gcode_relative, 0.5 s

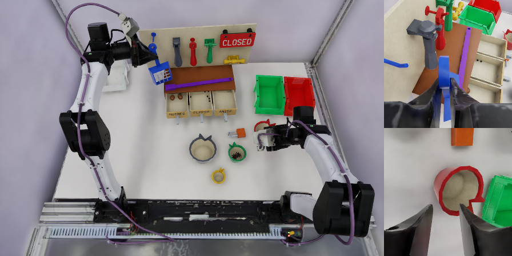R 268 -264 98, 35 50 -80, 88 12 46, 36. L 501 175 310, 36 -92 -17, -92 -38 7, 9. Camera -166 14 957, 49 3 -87, 1 -100 -3

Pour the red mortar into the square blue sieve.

T2 G91 G1 X15.0 Y0.8 Z-8.4 A-0.6 B-0.2 C0.0 S0.0
